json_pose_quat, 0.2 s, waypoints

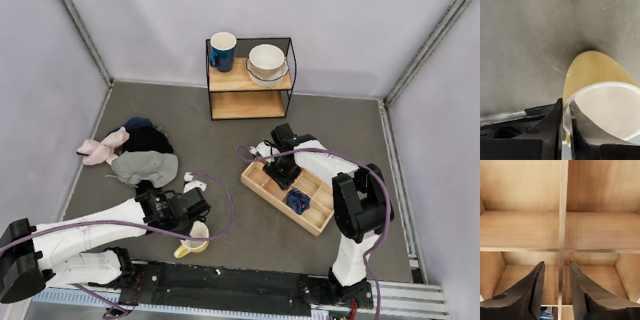R 325 -153 33, 10 16 -98, 83 -56 -1, 29. L 125 146 94, 29 -6 -95, -26 -96 -2, 7. Camera -83 -14 921, 48 1 -88, 7 -100 2
{"right": {"position": [0.325, -0.153, 0.033], "rotation": [0.048, -0.879, -0.468, -0.081], "gripper": 0.029}, "left": {"position": [0.125, 0.146, 0.094], "rotation": [0.008, 0.980, -0.133, 0.150], "gripper": 0.007}}

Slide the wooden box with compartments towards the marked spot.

{"right": {"gripper": 0.000}, "left": {"gripper": 0.000}}
